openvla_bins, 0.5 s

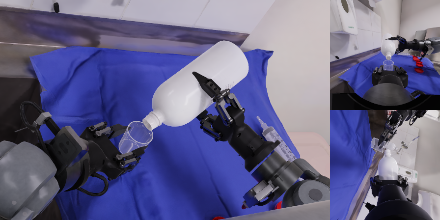R 48 -44 865, -67 -70 23, 17 -45 -88, 82. L -53 52 832, 48 -17 86, 66 71 -23, 47. Camera 702, 43 -62 -66

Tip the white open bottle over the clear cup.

129 121 108 159 161 117 189 128 128 128 128 128 128 125
